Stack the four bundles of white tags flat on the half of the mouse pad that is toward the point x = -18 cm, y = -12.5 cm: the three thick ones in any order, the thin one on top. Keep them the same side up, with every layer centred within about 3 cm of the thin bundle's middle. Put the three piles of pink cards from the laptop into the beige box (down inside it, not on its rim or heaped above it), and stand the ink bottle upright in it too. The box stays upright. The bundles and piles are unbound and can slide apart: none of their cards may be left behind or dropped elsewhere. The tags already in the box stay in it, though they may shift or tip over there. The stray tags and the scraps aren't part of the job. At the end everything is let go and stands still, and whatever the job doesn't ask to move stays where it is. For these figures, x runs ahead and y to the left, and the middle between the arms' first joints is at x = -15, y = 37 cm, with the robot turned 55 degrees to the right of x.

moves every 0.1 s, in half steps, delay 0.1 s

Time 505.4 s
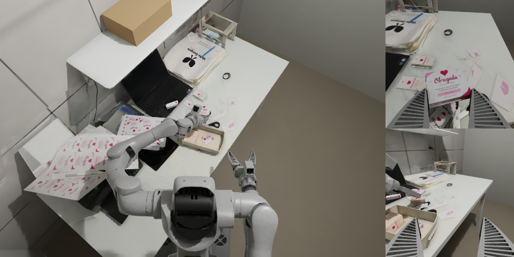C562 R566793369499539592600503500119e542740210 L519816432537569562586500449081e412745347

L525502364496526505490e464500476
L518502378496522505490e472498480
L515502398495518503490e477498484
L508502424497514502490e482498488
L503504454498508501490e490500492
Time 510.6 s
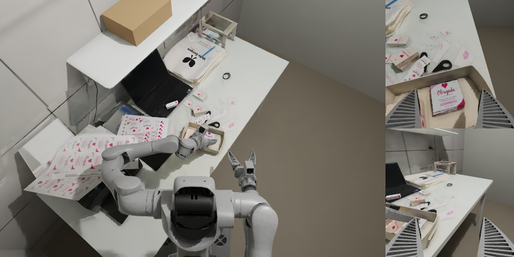C562 R566793369499539592600503500119e542740210 L524817403538574556582500443117e409743346

L497486502e496472512
L498494501e500480510
L499492506
hold
hold
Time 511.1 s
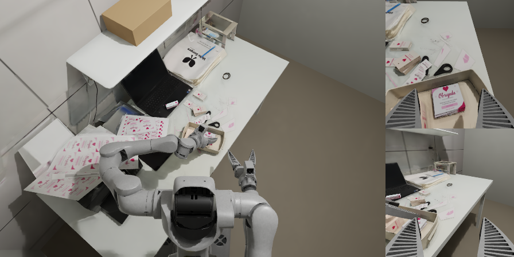C562 R566793369499539592600503500119e542740210 L524815403538573556582501443117e408739348

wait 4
L498502501498498501500e502490506
L494508512493494500500e506468520
L482506537486486500500e513444533
L466510550480480502500e518420541
L448494577481472504500e522396543
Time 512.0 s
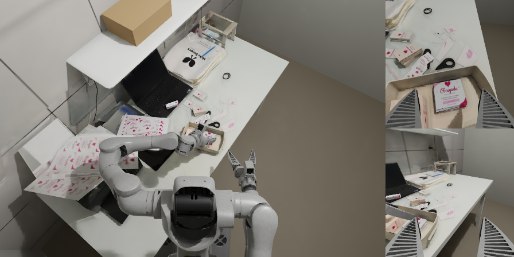C562 R566793369499539592600503500119e542740210 L520820405533580550587495450117e411729353

L431476598485464503500e523388537
L425460607492462503500e521392527
L431454598497466502500e517408518
L454462571498478501500e511438509
L479476536502490499500e505470504
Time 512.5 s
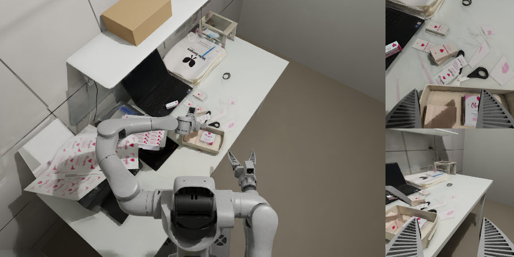C562 R566793369499539592600503500119e542740210 L504814424518586548597493477117e414710359

L495494511
hold
hold
hold
L495510506498496501500e509496503
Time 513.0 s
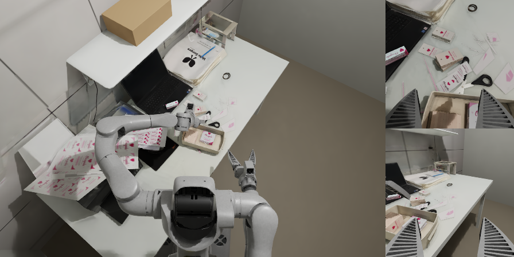C562 R566793369499539592600503500119e542740210 L504813425517586549597493478117e416707359

L481532525497486502500e527496511
L457554554497470502500e547496519
L430562582503458505500e565494524
L403548613513450508500e576492523
L385522633520450511500e580490521
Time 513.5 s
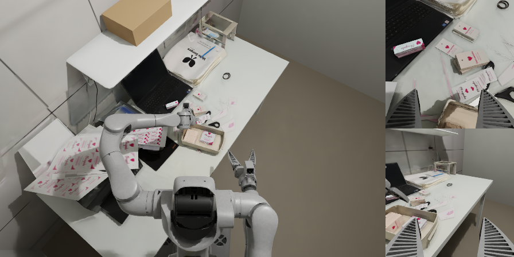C562 R566793369499539592600503500119e542740210 L492826436503586550600496501117e424706363

L381488638527456511500e572490513
L396466620528464510500e559490508
L435464581522478507500e539492504
L477478537509492503500e518496502
L495492511
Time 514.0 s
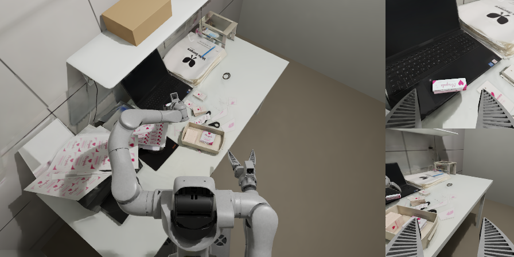C562 R566793369499539592600503500119e542740210 L469824461480576562595501530117e438705365

L499498503
L498500501
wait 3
L495506511500500500496
L493510522
L493514525
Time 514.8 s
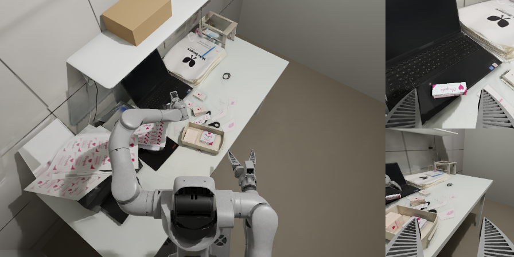C562 R566793369499539592600503500119e542740210 L468824463479575562595501531114e439705366

L493516525e530504501
L494514519e530500501
L499510520
L500518517
L495530511
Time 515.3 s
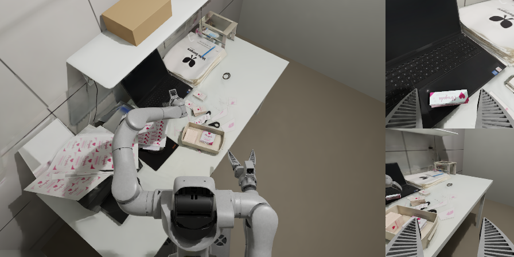C562 R566793369499539592600503500119e542740210 L467827469479575563595500531113e445707366

L495532511
L496528508
L497530502e523518499
L499534498e523520499
L504518502
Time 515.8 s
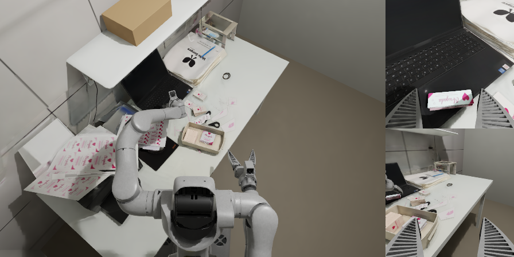C562 R566793369499539592600503500119e542740210 L465834471479576562595501531113e449712365

L501512502
L498512501
L499512498
L501512497
L499508498
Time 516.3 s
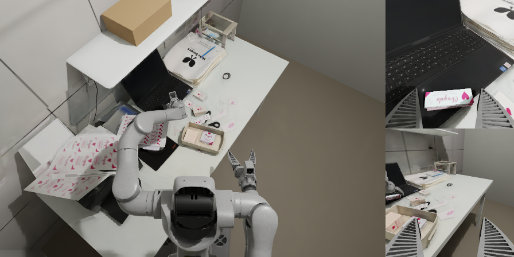C562 R566793369499539592600503500119e542740210 L466837472479575562595501531113e451715365

L499506498
L499504498500500500460
L499504498500500500460
L499504498500500500470
L499502498500500500479
